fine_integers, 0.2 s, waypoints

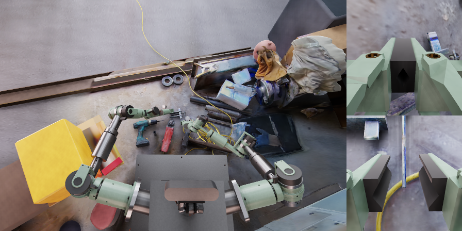R 519 -55 44, 49 7 -87, 15 -99 0, 27. L 615 64 30, 42 -51 -75, -9 -84 53, 0. Camera 2 56 1491, 36 0 -93, 1 -100 1
51885,-5495,4429,-29938,-2290,-7896,2672,61461,6354,2999,25079,475,5898,0

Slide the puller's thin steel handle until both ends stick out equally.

52073,-5314,4127,-29817,-2348,-7939,2780,61480,6350,2996,25032,413,5743,0
